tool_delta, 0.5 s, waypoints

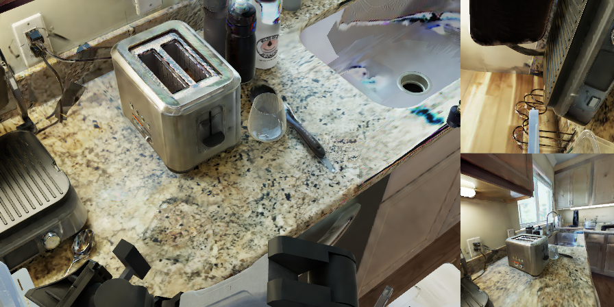R -315 886 438, -83 9 56, 18 98 11, 1. Camera 1025, 0 77 64, 100 0 0

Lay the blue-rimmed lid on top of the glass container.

R486547511495500492499
